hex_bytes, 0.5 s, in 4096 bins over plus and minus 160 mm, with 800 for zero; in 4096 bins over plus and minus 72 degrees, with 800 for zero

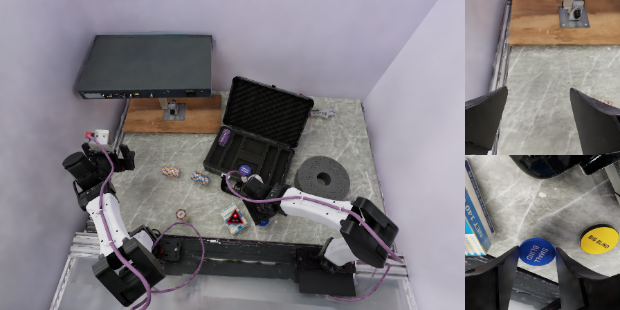R 123 922 217, -13 98 16, 88 4 48, 48. L -379 767 399, 4 36 93, 100 0 -4, 83. Camera 956, 2 89 46, 100 -2 0

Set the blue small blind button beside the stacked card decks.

7D180C8397F37EC8033CA8008008008008008000B4
